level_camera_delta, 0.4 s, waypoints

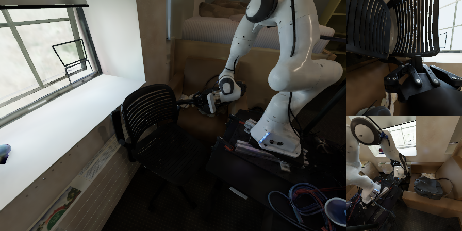R 143 593 875, -89 40 23, -34 -91 26, 25. Camera 620, 1 64 77, 100 -2 0

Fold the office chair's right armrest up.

R499492497496501498475
